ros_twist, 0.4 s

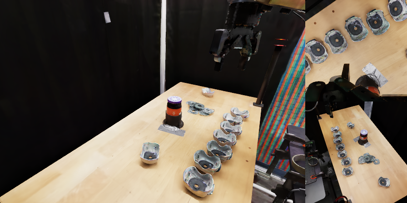R 438 177 325, -1 6 -100, 47 88 5, 88. Camera 338 646 442, 57 -68 -46, -77 -64 0

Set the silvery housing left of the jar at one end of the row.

twist: {linear: {x: 0.185, y: 0.168, z: -0.219}, angular: {x: -0.05, y: 0.05, z: -0.57}}
gripper: {position: 0.088}
